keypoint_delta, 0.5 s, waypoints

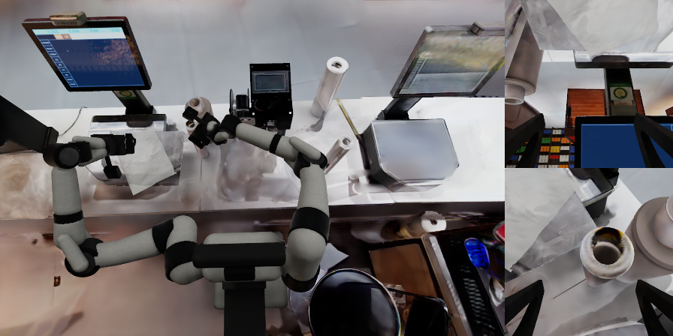R -226 907 496, -62 72 32, 47 1 88, 85. L -461 803 400, -1 82 57, -100 0 -2, 81. Camera 1208, -1 94 35, 100 1 0

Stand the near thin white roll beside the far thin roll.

R616447367508507473490506491 L500500500496500500505501500
